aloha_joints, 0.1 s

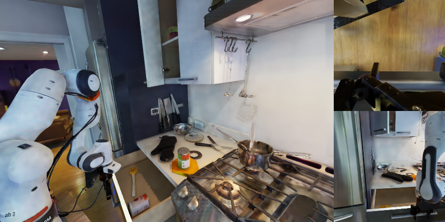R joints 21 36 9 -154 18 187 29, 293 161 -94, -9 2 -100, 34 94 -1, 88. Camera 20 -579 555, 75 62 -23, 62 -78 -8
[0.362, 0.626, 0.151, -2.683, 0.310, 3.261, 0.508, 1.00]

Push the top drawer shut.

[0.414, 0.712, 0.005, -2.532, 0.292, 3.316, 0.458, 1.00]
